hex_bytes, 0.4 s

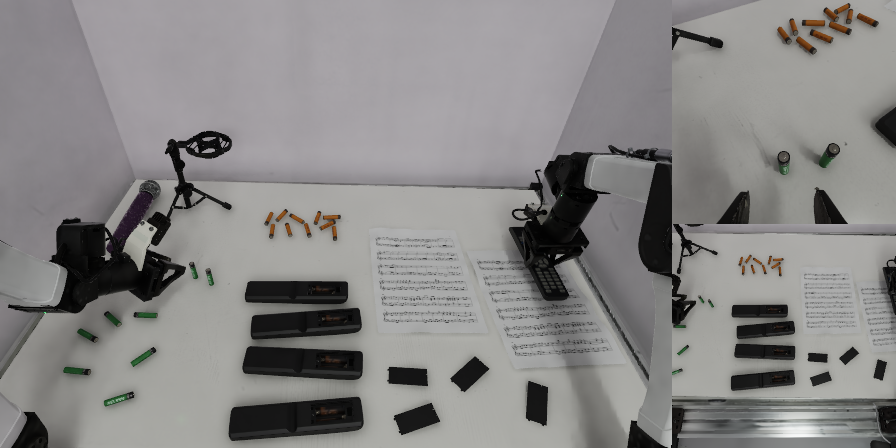R 439 623 613, 0 100 9, -100 1 -5, 48. L -311 600 565, 47 53 70, 83 1 -56, 41. Camera 670, 1 65 76, 100 -2 0

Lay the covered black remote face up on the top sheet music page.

7FF7FF8057ED7FE8099E77FE7FD7FC7FD7F27F792C
